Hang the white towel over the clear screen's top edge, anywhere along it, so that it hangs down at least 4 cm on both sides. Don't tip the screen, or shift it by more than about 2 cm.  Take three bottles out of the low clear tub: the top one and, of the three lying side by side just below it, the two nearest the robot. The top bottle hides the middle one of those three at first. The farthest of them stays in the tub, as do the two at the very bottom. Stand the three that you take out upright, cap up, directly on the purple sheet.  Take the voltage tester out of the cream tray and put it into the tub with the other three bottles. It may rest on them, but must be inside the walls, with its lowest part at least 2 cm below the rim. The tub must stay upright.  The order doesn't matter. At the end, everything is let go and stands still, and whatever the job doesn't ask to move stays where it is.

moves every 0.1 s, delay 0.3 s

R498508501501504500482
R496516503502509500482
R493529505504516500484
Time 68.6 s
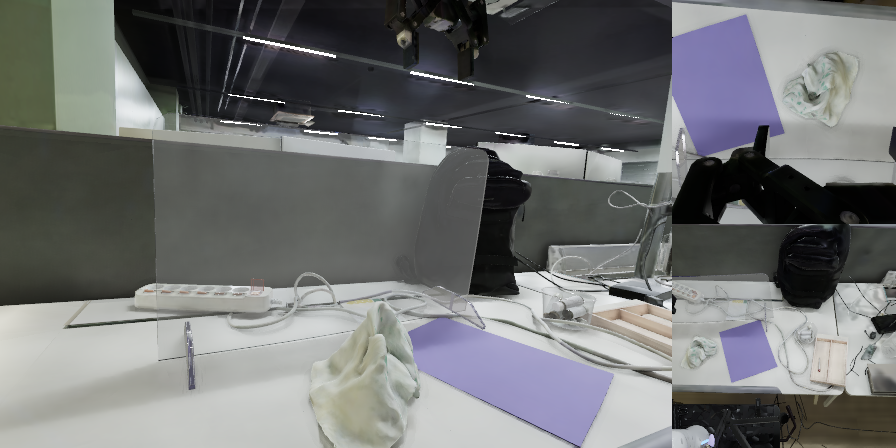C506 R534464361507599493410503456087e583393259

R490540507505522500495
R488546508506526500500
R488549508507528501500
R489549508507529501500
R489548508507529501500
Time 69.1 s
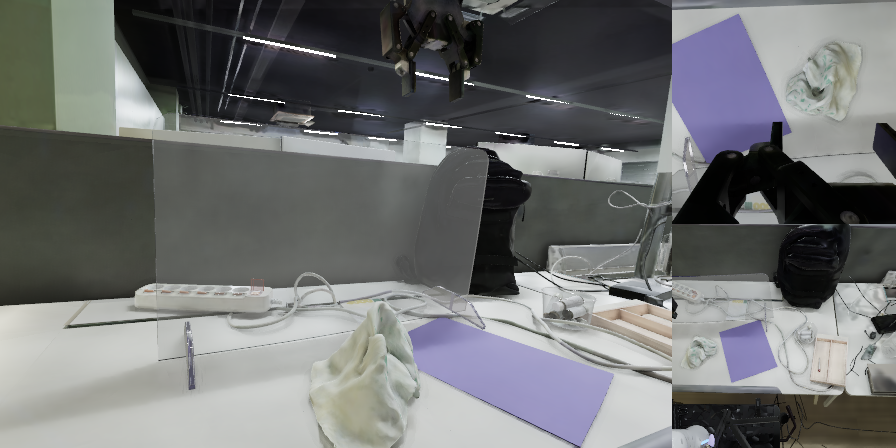C506 R531475363507600496403506475070e581393260

R490547508507529501500
R489546508507530501500
R490546509507530501500
R490546509507530501500
R491547510508529501500
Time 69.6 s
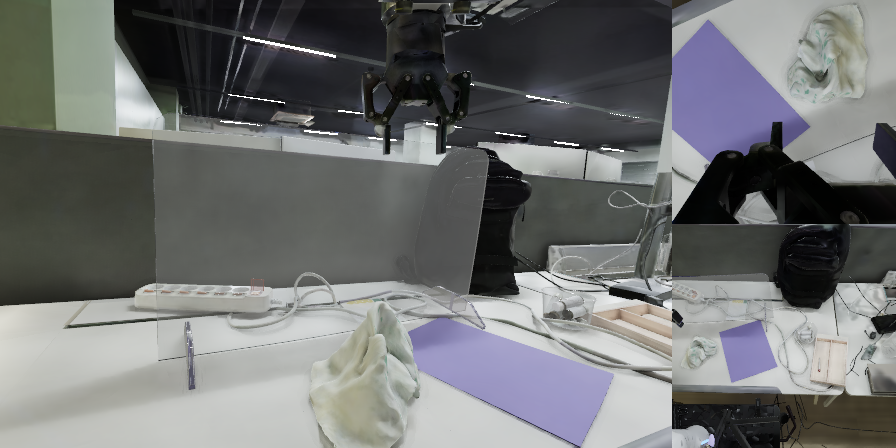C506 R527491366506600501400506507070e578392263

R492547511508529500500
R493548511507527499500
R494549510507524499500
R494544510506520500500
R496543509504516500500
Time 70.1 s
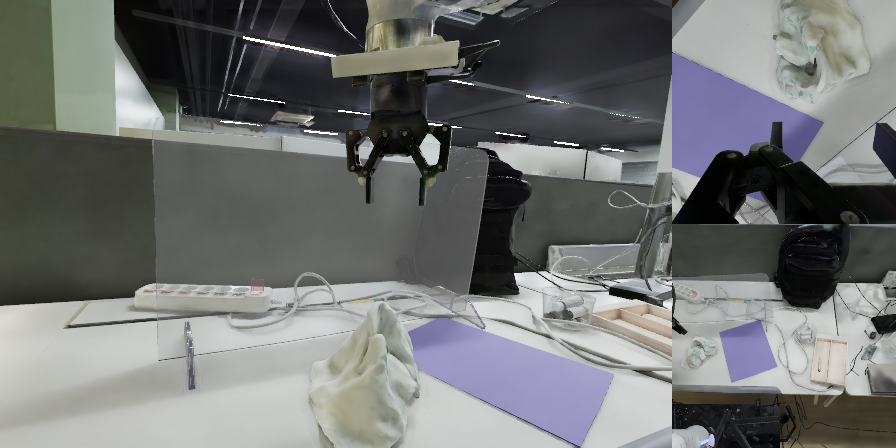C506 R523511368507600507410503544070e573393271

R498540508503512500500
R499536507503508500500
R499531506503506500500
R499526505503505500500
R499516504502504500500
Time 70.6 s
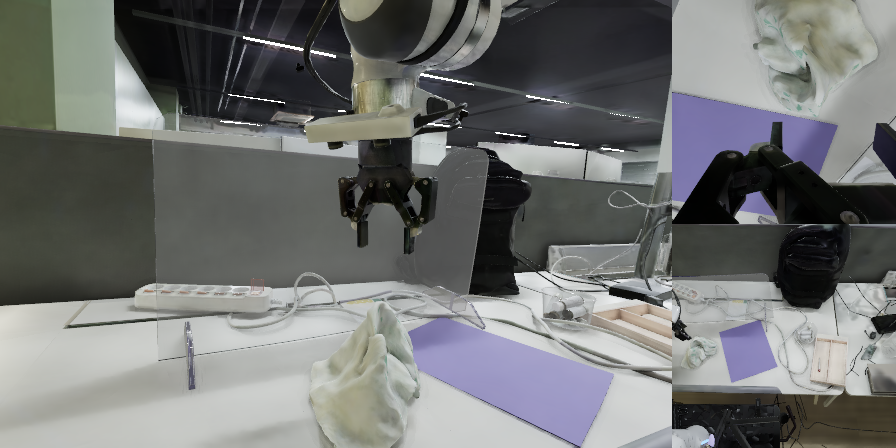C506 R521526370508599509419502558070e570394281

R500513504502503500500
R500511504
R500510504
R500511504
R501511503
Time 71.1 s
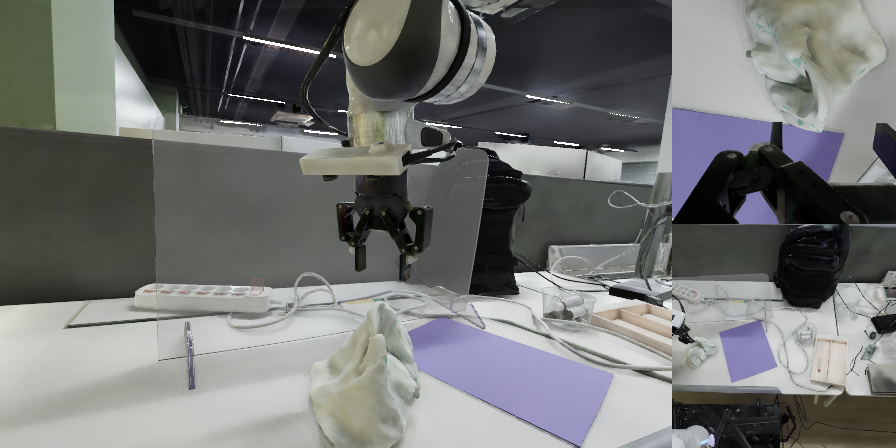C506 R521532370509599509421501561070e568395287

R501511503
R501510503
R501507503
R501504503
R501502503
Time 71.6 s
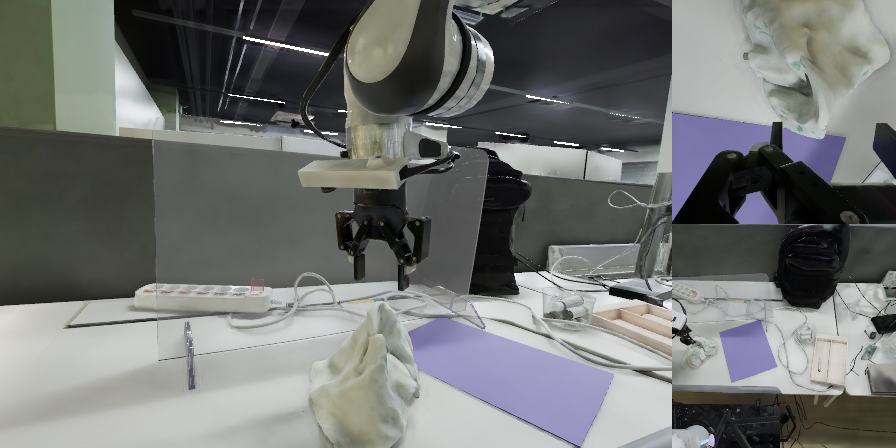C506 R521536370509599509421502561070e568396290

R501501504
R501501503
hold
hold
hold
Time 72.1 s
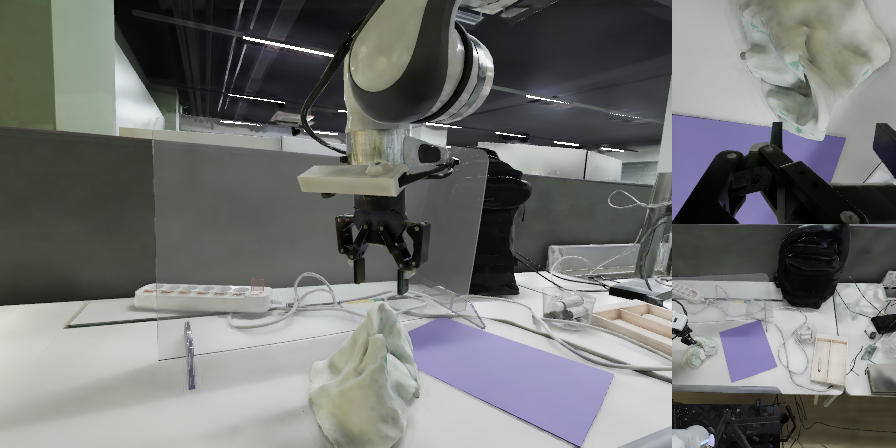C506 R521536371509599511421501561070e567396291

hold
hold
R499509500
R499520500
R498528500
R499534500
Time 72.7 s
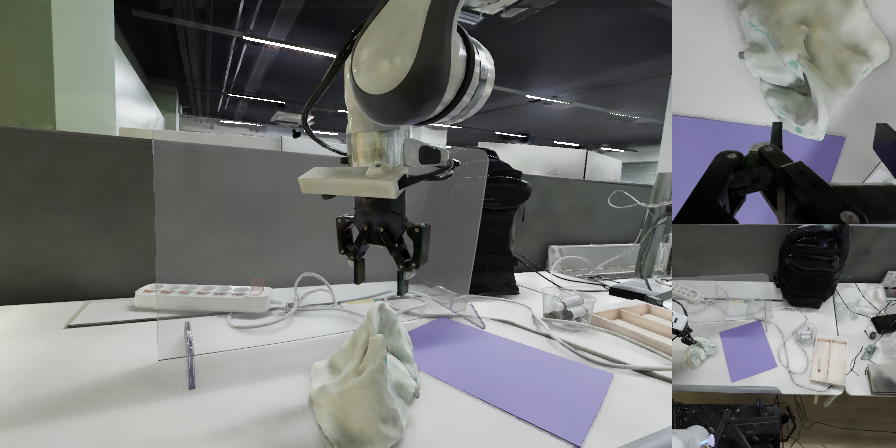C506 R521537371509599511421500562070e567397293

R500533502
R501532503
R500521505499500500460
R499512506500500500460
R498504507500500500460
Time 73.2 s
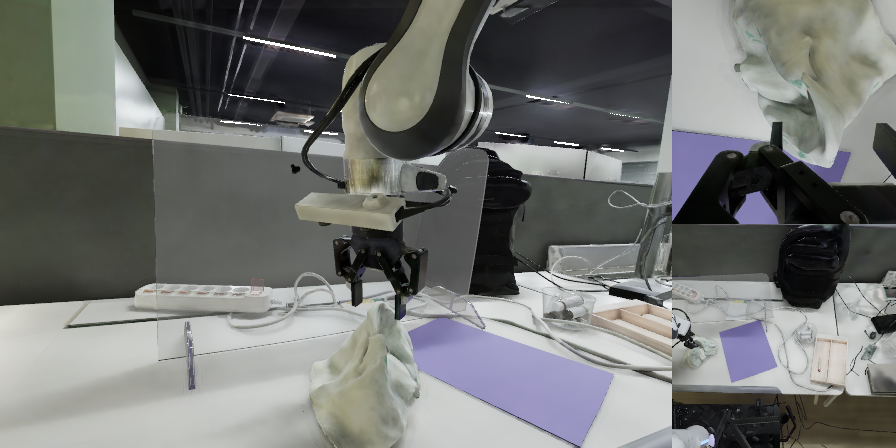C506 R521547370509599511421500561070e566399299

R498500507501500500460
R499499507501500499460
R500499506500500499463
R500500505500500499465
R499500503500500499465
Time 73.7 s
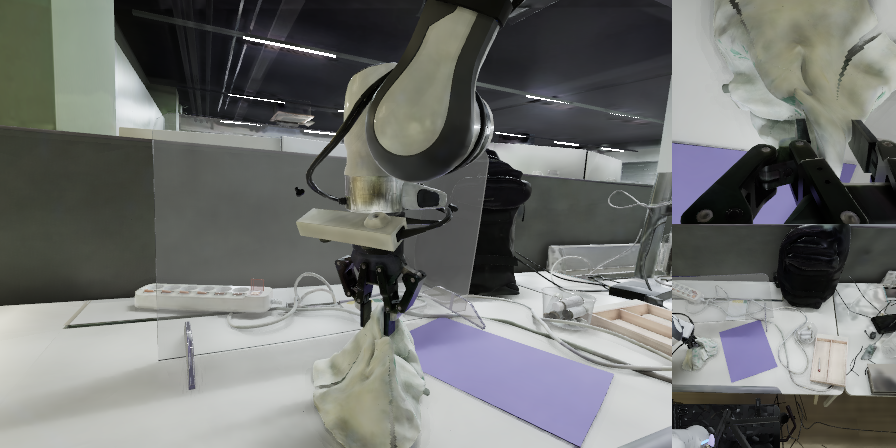C506 R521550370508599511421500561035e565401303

R499501501499500499465
hold
hold
R502500499
R502500498
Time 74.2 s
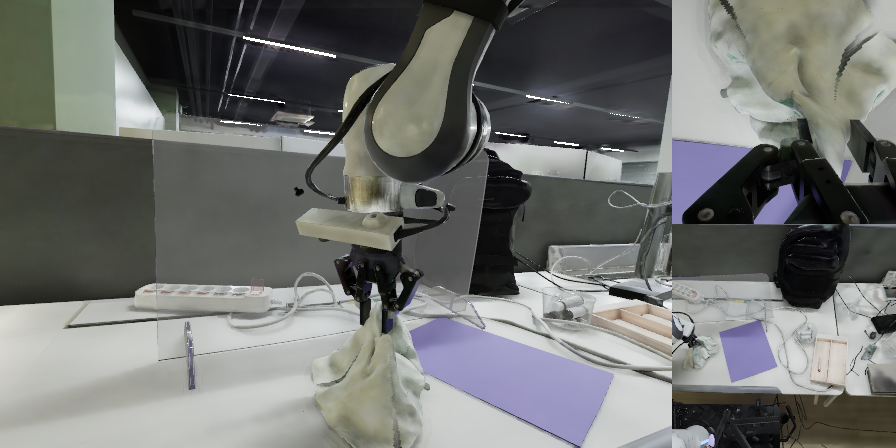C506 R520550371508599511421499561035e565401304

R502489498
R501478498
R500458498
R500439498
R501426497
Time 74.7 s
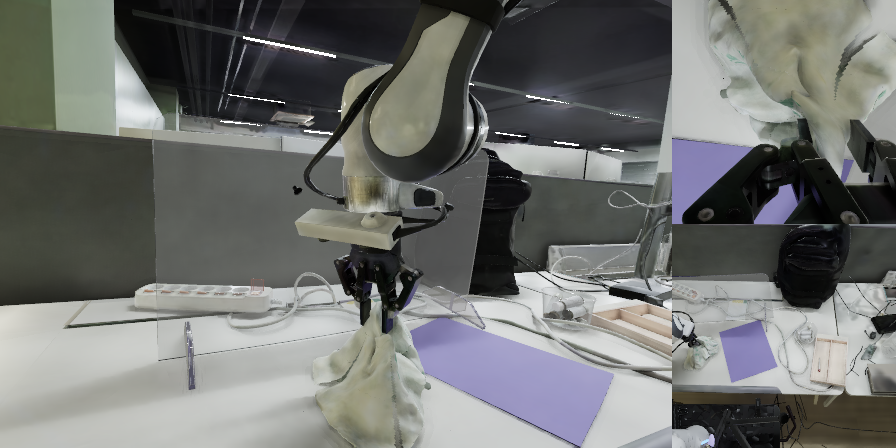C506 R521550372509599510422501562034e565400301

R504421496
R506433495
R506446494
R505468493
R503484494
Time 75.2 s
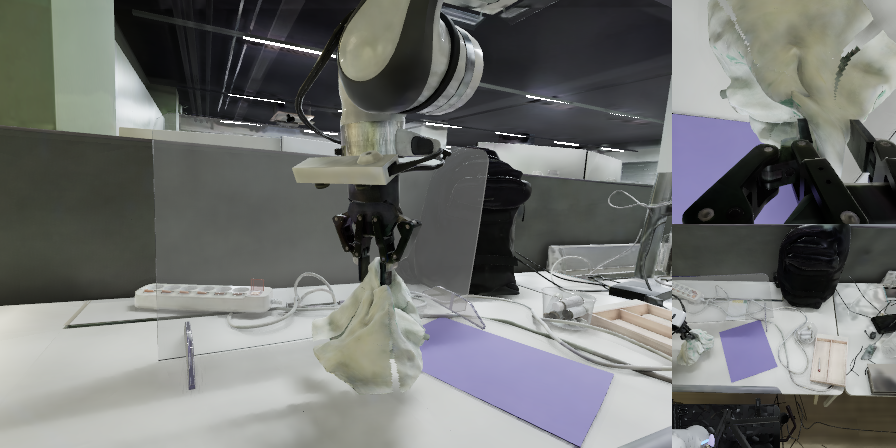C506 R519526373509599510422501563034e568395288

R502494494
R502498494
R501498495
R501498495
R502498496
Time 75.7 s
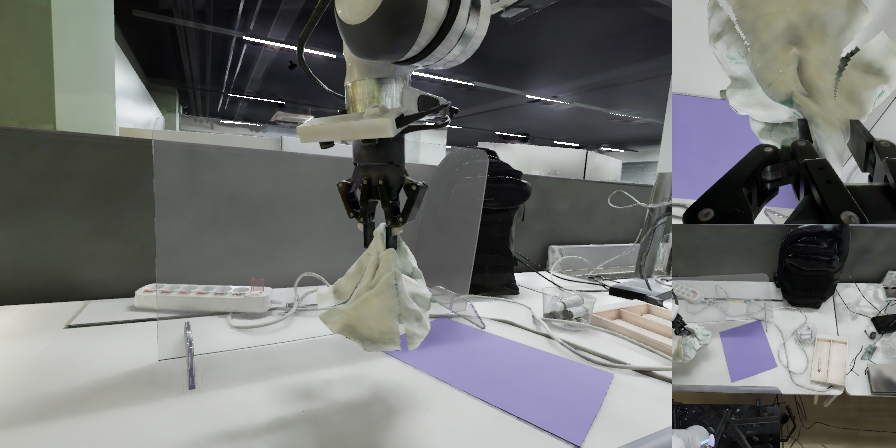C506 R520521372510599511422501562034e570393281

R503498497
R504498498
R504498499
R503499499
R502499500
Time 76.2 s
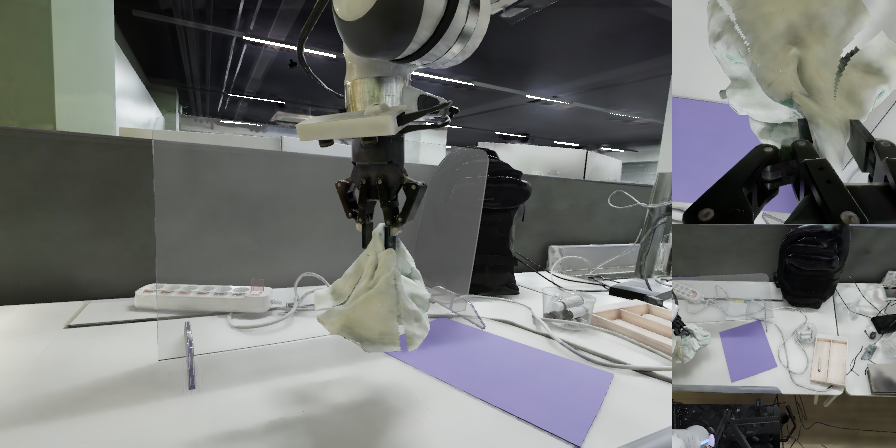C506 R520521371509599510421501561034e570393280

hold
hold
hold
hold
R495489500500498500490
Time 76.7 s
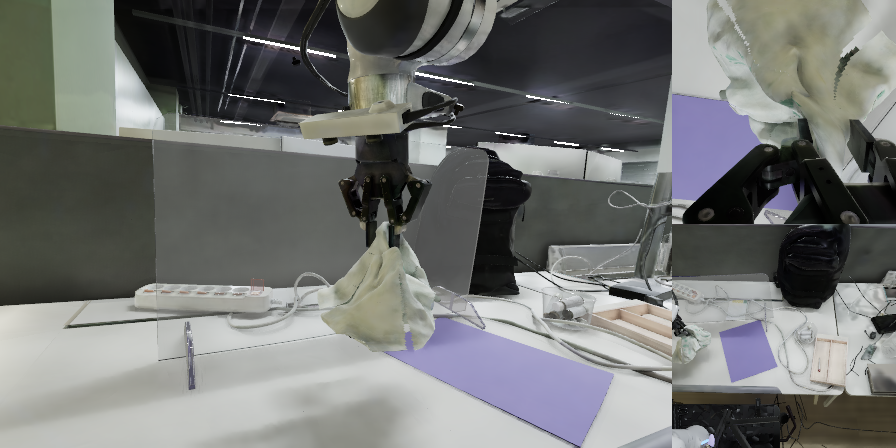C506 R521520371509599510421501561034e570393277

R491476499500496500490
R484454498500493500490
R478436498501490500490
R473423497501488500490
R471418496501487500490
R471418495500487500490
R471420496499487500490
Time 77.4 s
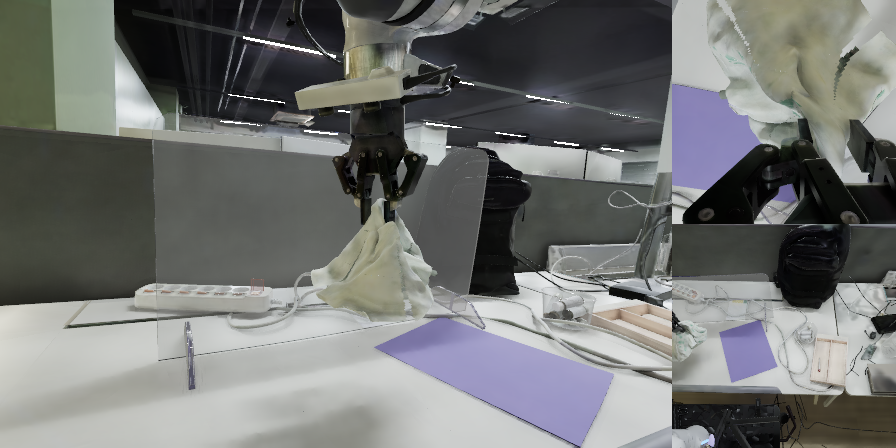C506 R516506370508599511416500554034e571393272

R471422498499487500490
R471423499499487500490
R471424501499487500490
R471424501498487500490
R467425507498488501490
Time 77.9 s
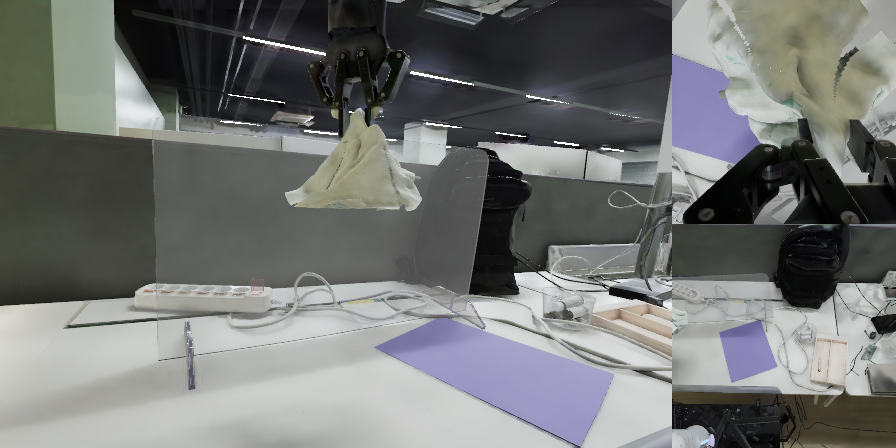C506 R507476367506599514408500539034e574393263

R463427513498489501490
R459444525498491500490
R458461534497494500490
R459474542497496499490
R469486541498498498490
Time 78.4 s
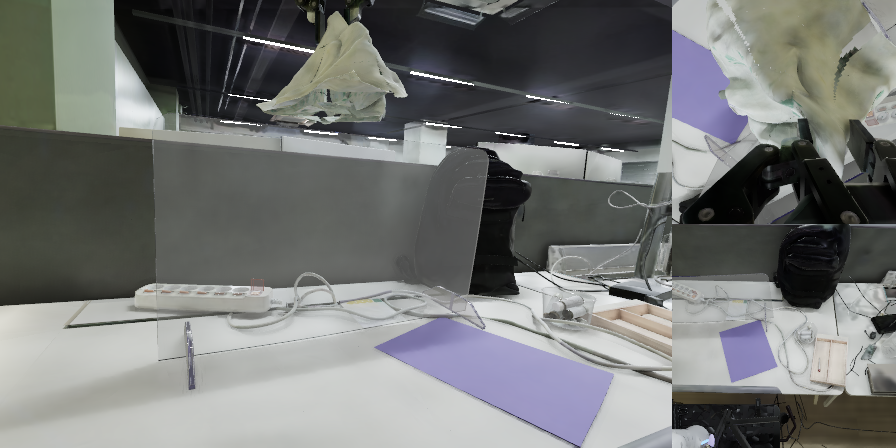C506 R497447366502599516403499523034e573393265

R470493545499499497490
R470496548
R467497551
R471499545500502498490
R471502545500504498490
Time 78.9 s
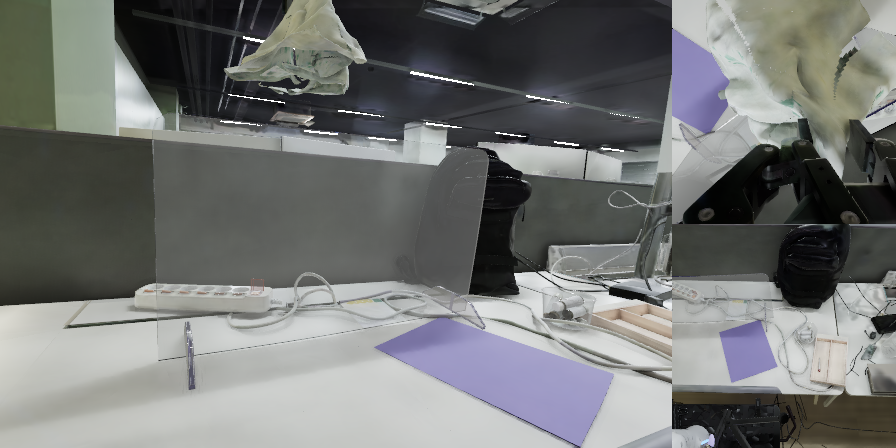C506 R484440376501599513401499517034e566395282

R473504543501505498490
R474504541501505498490
R475505538501505498490
R479505534501506498490
R484505528502506498490
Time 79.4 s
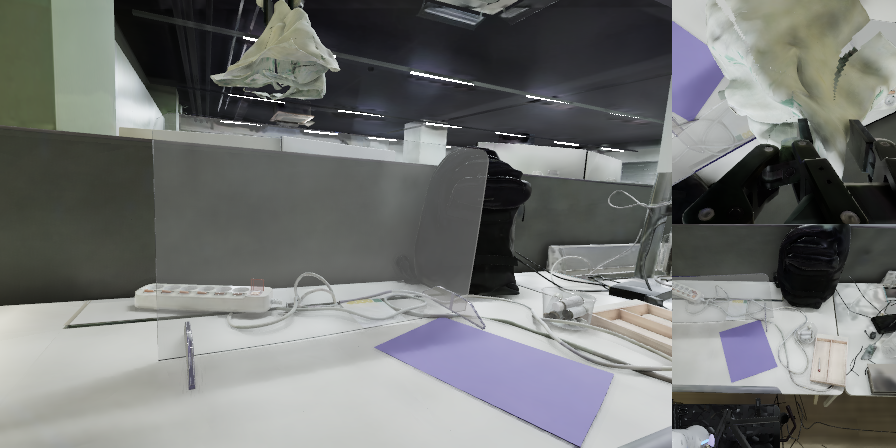C506 R476440387501599512401499514034e559400296

R488508523502506498490
R491511519502506498490
R493513517502506498490
R495514516503506497490
R495514516503506497490
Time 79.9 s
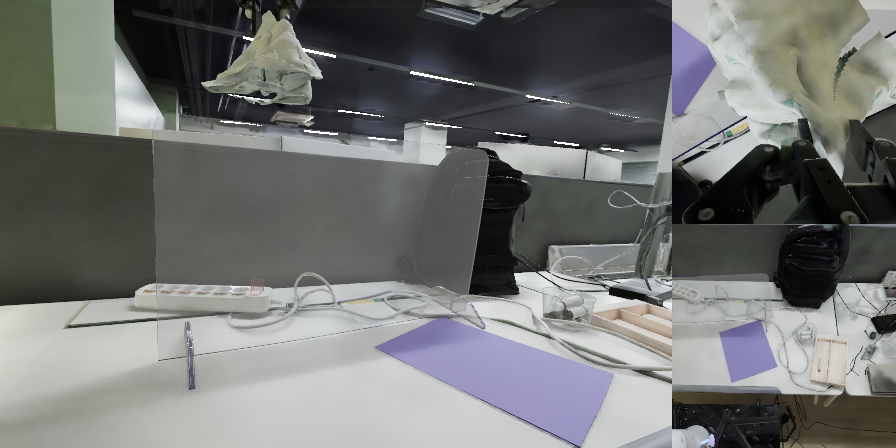C506 R471441392500599511401498514034e555404304

R494514516503506498490
R494513516503506498490
R494511516504506498490
R494509516504506498490
R495507515504506498490
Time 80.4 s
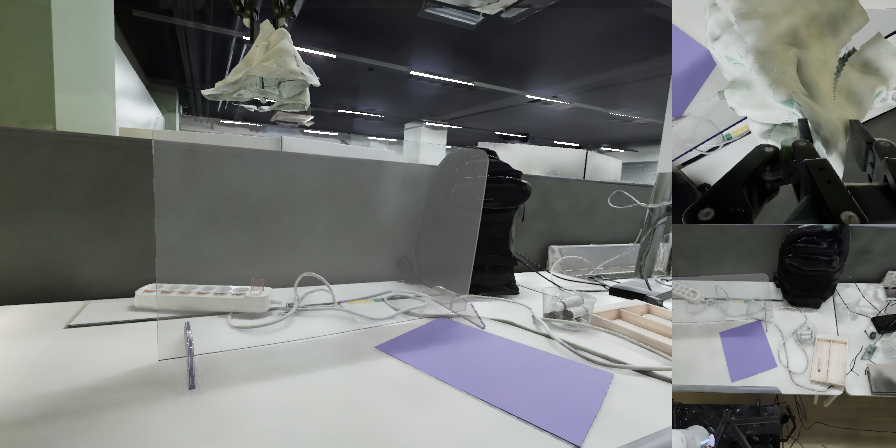C506 R471443393501599510401499514034e554405305

R495507515504506499490
R495506515504506499490
R495506515504505499490
R495506514504504499490
R495505511503503499490
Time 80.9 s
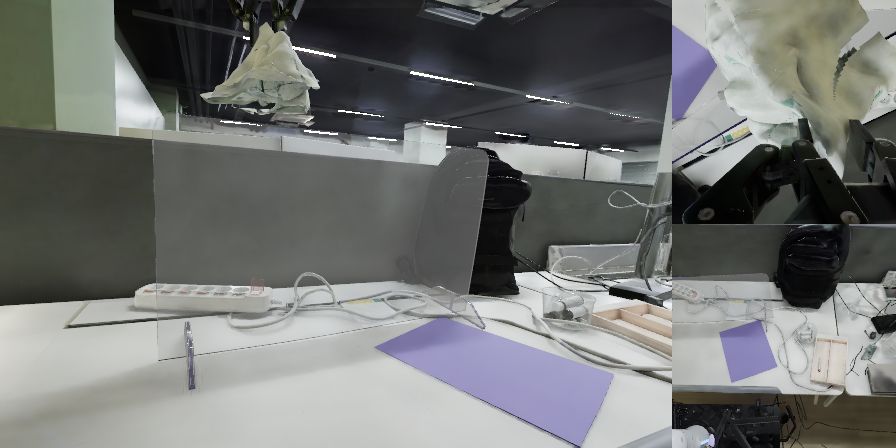C506 R471444393501599510401500515034e553405306

R497503507
R499500503
R501498501
R502497499
R502498499
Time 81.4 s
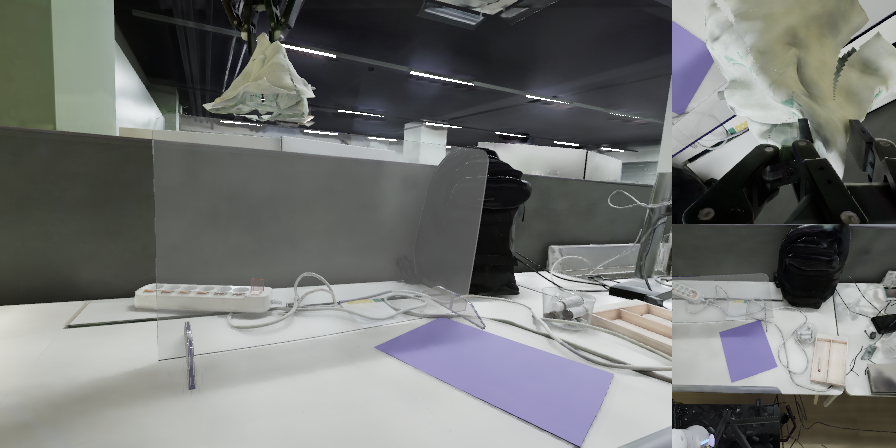C506 R469446397503599514402501519034e552407307

R502499498
R502500498
R502500498
R502500498
R502500498
R502500498
R502500498
R502500498
R503500498
R503500498
R503500498
R502501498
R502501498
R502501498
R501501498
hold
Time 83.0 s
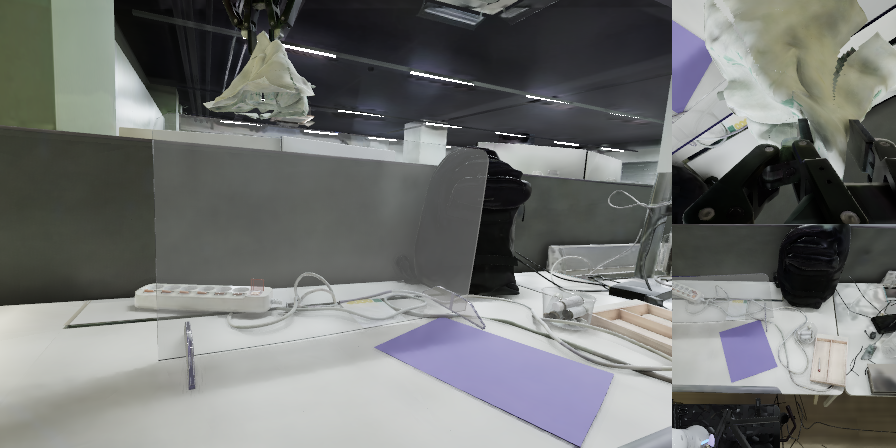C506 R469445397503599514402500520033e551407307

hold
hold
hold
hold
R500503500
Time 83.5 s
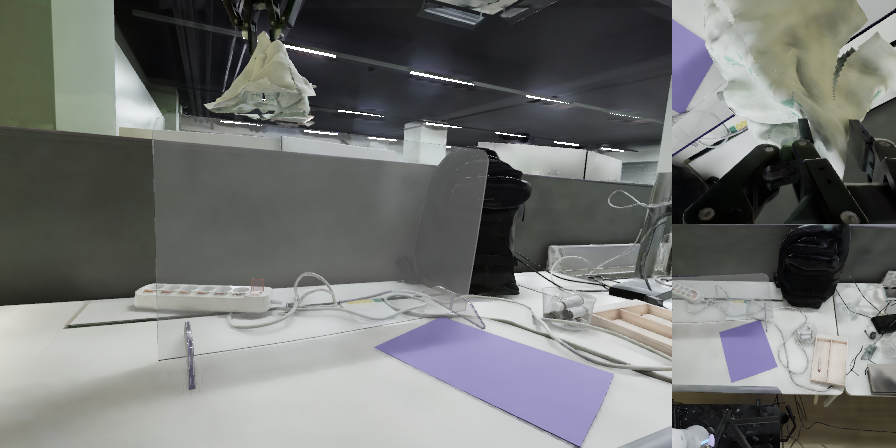C506 R469446396504599514402501519033e552407307

R500506500
R500507500
R499509501
R498509501
R497508502
R496508503
R496509503501500503490
R496508503501500503490
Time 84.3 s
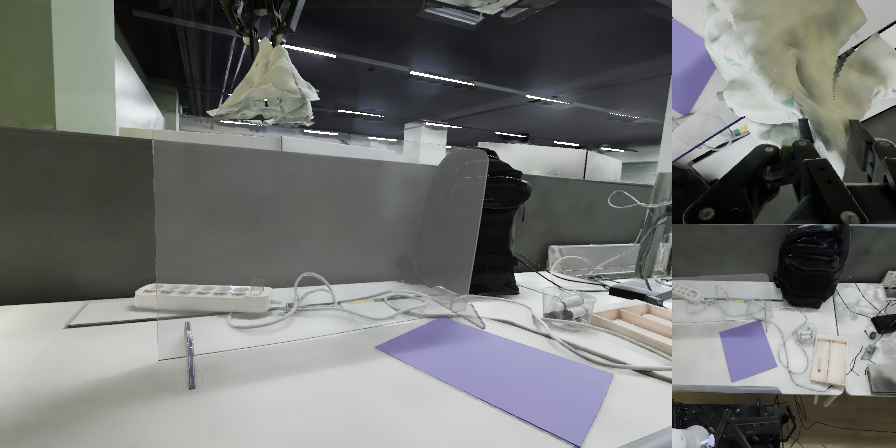C506 R470449396506599513402503519033e552406307

R496509503501500504490
R496509503501500504490
R496508502500500504490
R496509502500501503490
R495509502500500504490
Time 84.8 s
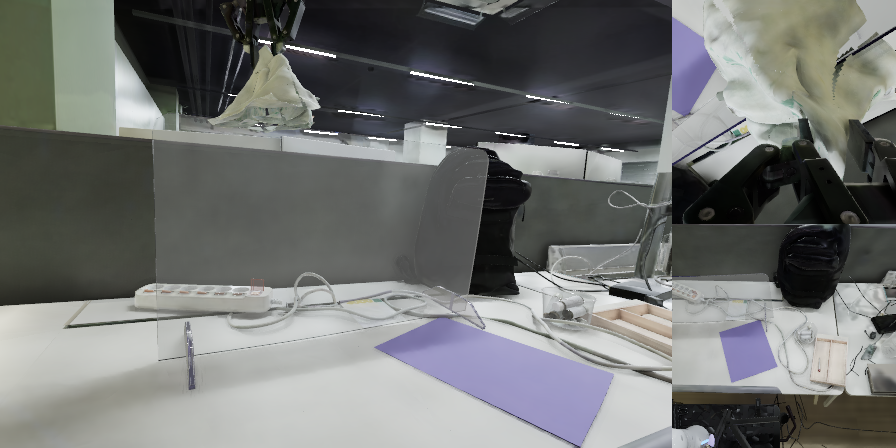C506 R471452396506599513402503519033e553406306

R494508502501500504490
R494509502501500504490
R495509501501501504490
R495508501500501504490
R495508501500501504490
